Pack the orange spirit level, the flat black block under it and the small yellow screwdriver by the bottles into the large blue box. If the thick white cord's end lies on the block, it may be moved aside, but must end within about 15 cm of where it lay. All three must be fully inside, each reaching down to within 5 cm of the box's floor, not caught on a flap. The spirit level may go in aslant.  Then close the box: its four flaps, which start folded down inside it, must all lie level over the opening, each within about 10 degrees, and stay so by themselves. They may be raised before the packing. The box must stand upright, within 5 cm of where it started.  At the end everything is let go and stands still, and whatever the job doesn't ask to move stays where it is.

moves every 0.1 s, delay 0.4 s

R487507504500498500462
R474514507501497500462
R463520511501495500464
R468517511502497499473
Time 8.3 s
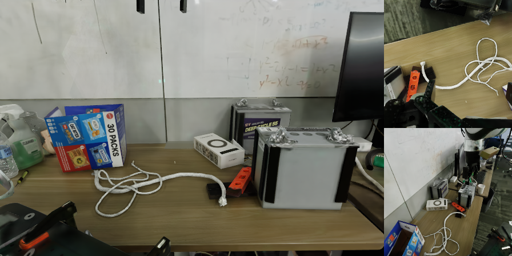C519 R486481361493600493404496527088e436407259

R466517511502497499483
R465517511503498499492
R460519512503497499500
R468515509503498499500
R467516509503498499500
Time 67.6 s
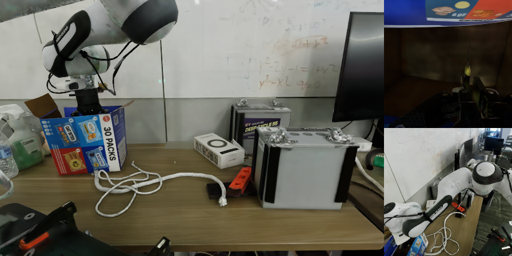C519 R404569435499600500598501521012e473468345

R494503521
R496514516
R498525510497498500490
R500529498496498501490
R502528491496498501490
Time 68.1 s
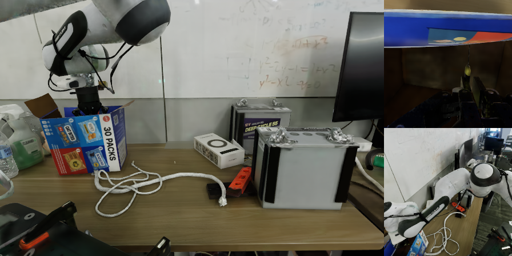C519 R403568441500600502598500520012e470468346

R502521492497498501490
R502510490
R502501488
R503495484
R505490481
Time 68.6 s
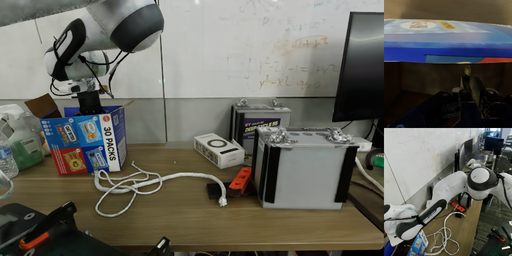C519 R402573442501600500598499519012e467471348

R505490484
R505492488
R503494492
R501497493
R501498496
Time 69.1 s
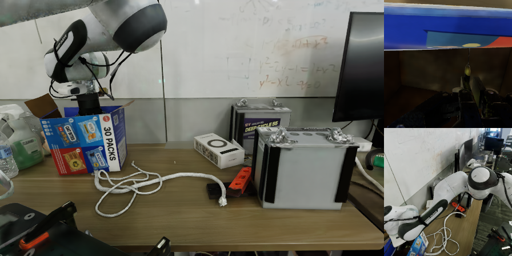C519 R403574439500600499598500521012e469471347

R501499498
hold
hold
hold
hold
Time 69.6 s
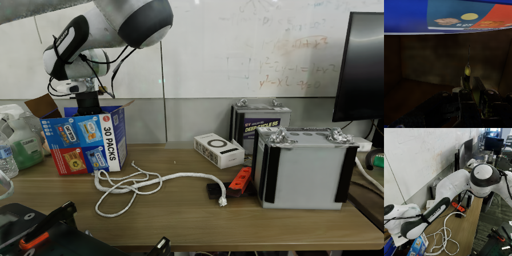C519 R403572436500600499598501521012e471469346

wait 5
R500500499
R501500497
R502500495
R503499492
R503499493
R502499494
R502499496
R502498497
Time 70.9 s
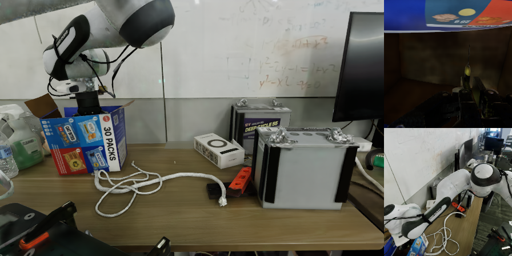C519 R404572436500600499598500521012e472469345

R501498498
R502498498
R502499498
R502499498
hold
hold
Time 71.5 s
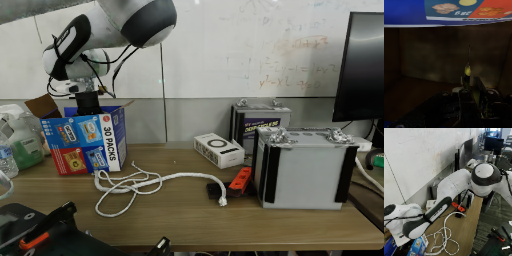C519 R404572434500600499598501521012e473469345

hold
hold
hold
hold
hold
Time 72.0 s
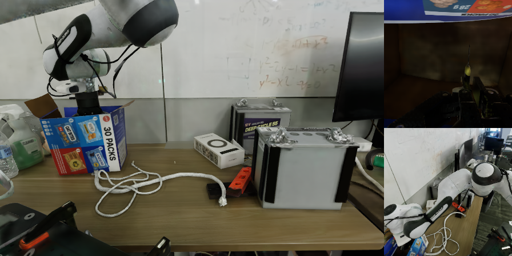C519 R404572434500600499598501521012e474469345

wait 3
R500501499
R500501498
R500501497
R501500497
R502498497
R502497497
R502496497
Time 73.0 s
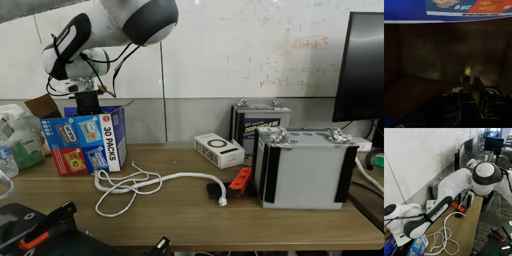C519 R404571434500600499598500521012e474468345

R502496497
R501495496
R501496497
R500496497
R500497498
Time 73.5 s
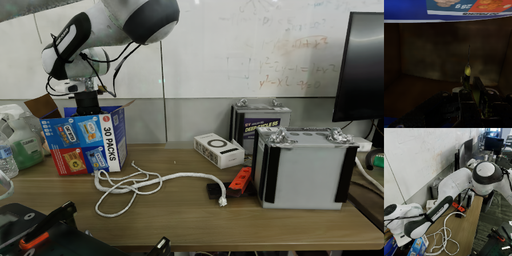C519 R404571433500600499598500521012e474468344

R499497498
R499497498
R499497499
R499497499
R499497499
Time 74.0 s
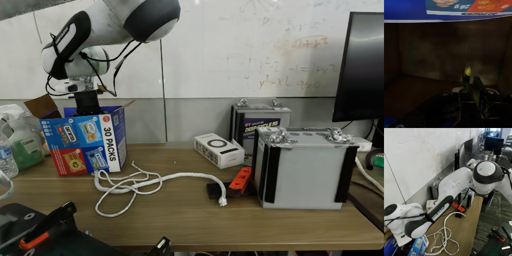C519 R405571432500600500598500521012e475467344

R499497499
R500498499
hold
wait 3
R498500504
R497500509
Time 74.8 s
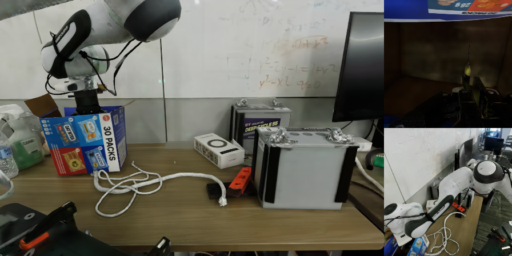C519 R405570432500600500598500521012e475467344

R496500515
R495500520
R494501523
R493503523
R494515520
R495526517
R495528519
R494525523
R493519527
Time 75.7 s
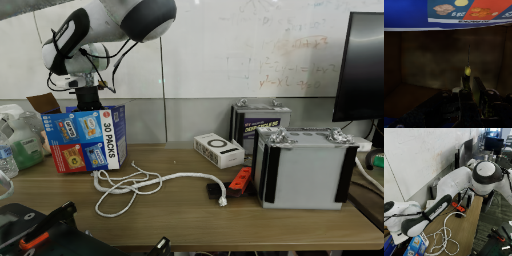C519 R404567437500600502598500520012e473467345

R493516529
R493515529
R493515528
R497516512497498500490
R501517497497498500490
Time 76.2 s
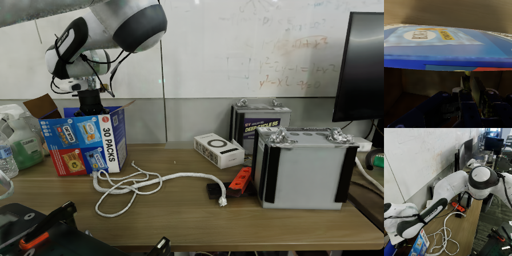C519 R402571443499600502598500519012e468471348

R505517486497498499490
R507516482497498499490
R507514481
R506511485
R505505487
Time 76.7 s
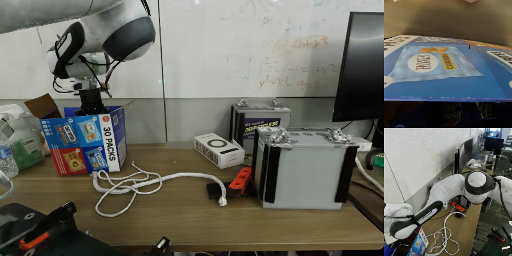C519 R401571449499600502598501520012e463475350

R504500489e513498496
R503497488e514497495
R504496488
R505499491
R506502494
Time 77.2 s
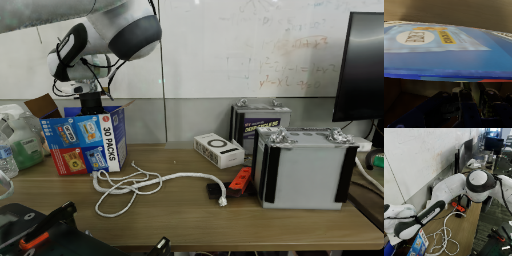C519 R402574443499600499598501521012e466474349

R505504497
R504505499
R504505500
R504505501
R503504501
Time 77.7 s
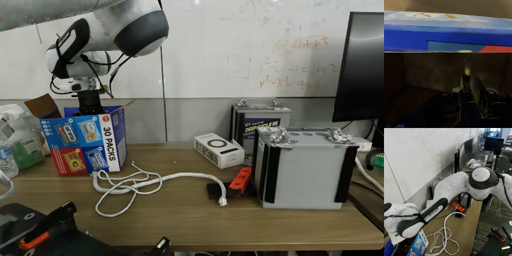C519 R402571440498600498598503521012e470473347

R502504500
R501503500
R501503499
R501503500
R500502500
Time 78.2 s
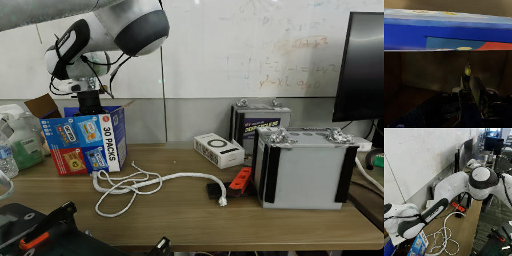C519 R403572440499600500598501521012e470472347

R499502500
R499502500
R499502500
hold
hold
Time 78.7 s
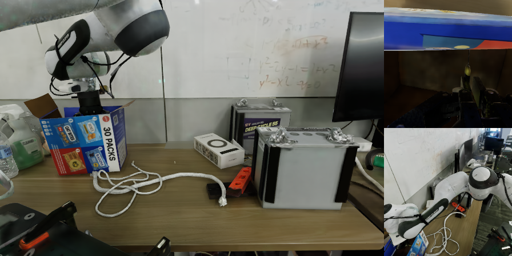C519 R403572440500600500598500521012e470473347

hold
R500499502
R500499502
R501499498
R501499495
R502498491
R502498487
R502497485
R502495484
R501494487
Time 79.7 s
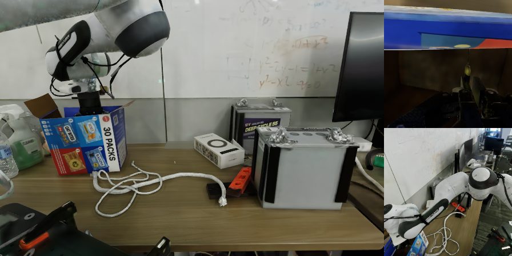C519 R403573439500600499598500521012e471473347

R501493489
R501493491
R501492492
R502492492
R502491494
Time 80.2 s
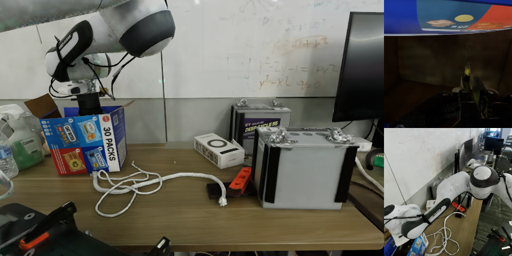C519 R404574436500600498598501521012e473473346

R502490495
R501490496
R501489496
R501489496
R501489495
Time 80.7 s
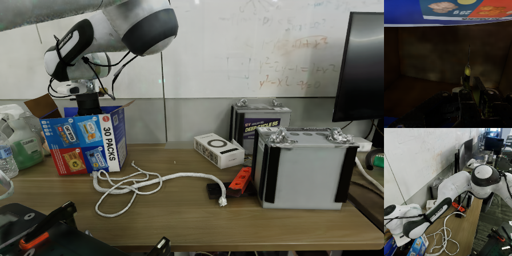C519 R404573434499600498598501521012e474472345

R502491495
R502492495
R501493496
R501493496
R500494497
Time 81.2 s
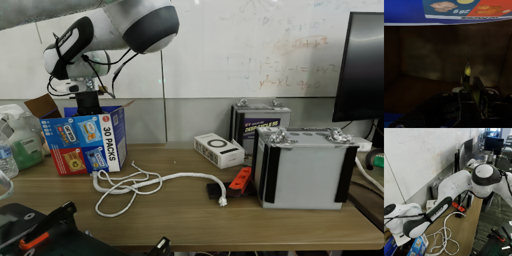C519 R404572434499600498598501521012e475471345

R500495498
R500497499
hold
hold
hold
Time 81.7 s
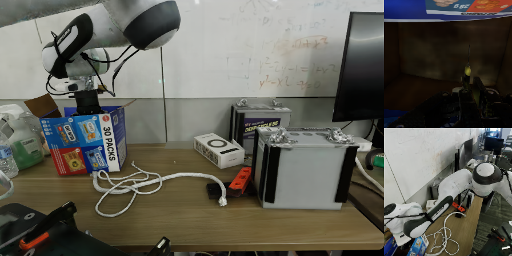C519 R404570433500600499598500521012e475470344

R499502500
hold
hold
hold
hold
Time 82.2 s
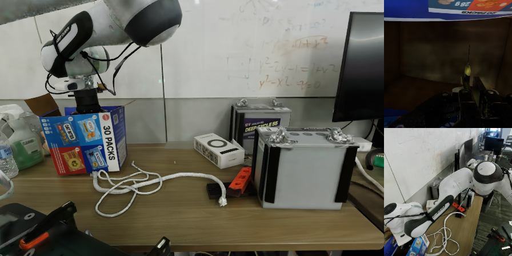C519 R405569433500600500598500521012e476468344

hold
hold
hold
hold
R498499506
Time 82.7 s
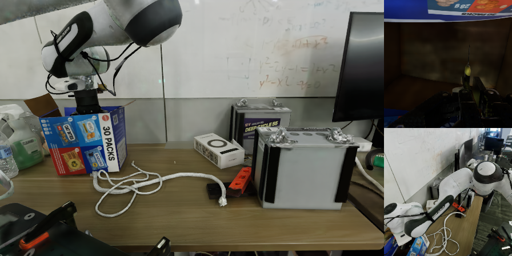C519 R404570432500600499598501521012e476468344

R497499511
R496498516
R495499519
R495499520
R495501519
R496502519
R496503518
R497514513
